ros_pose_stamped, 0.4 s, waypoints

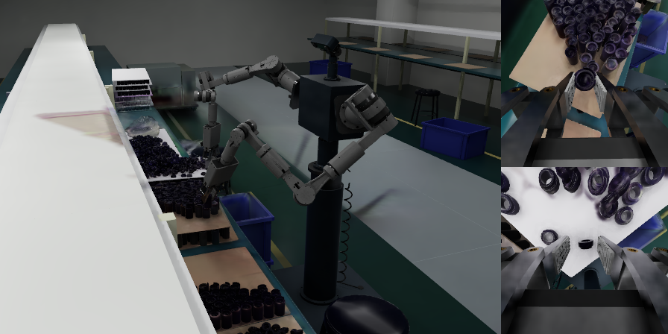R 386 -314 51, 5 -5 -100, -70 -71 0, 40. L 525 154 106, 18 -51 -84, -94 -34 0, 26. Camera 939 1736 817, -32 -88 -34, -94 34 0
right_pose: {position: {x: 0.3860, y: -0.3142, z: 0.0508}, orientation: {x: 0.925, y: -0.378, z: 0.033, w: 0.015}}
right_gripper: {position: 0.0405}
left_pose: {position: {x: 0.5246, y: 0.1537, z: 0.1061}, orientation: {x: 0.784, y: -0.553, z: 0.232, w: 0.162}}
left_gripper: {position: 0.0257}

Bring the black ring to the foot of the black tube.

right_pose: {position: {x: 0.3876, y: -0.3201, z: 0.0511}, orientation: {x: 0.922, y: -0.386, z: 0.002, w: 0.002}}
right_gripper: {position: 0.0420}
left_pose: {position: {x: 0.5246, y: 0.1537, z: 0.1061}, orientation: {x: 0.783, y: -0.554, z: 0.232, w: 0.161}}
left_gripper: {position: 0.0197}
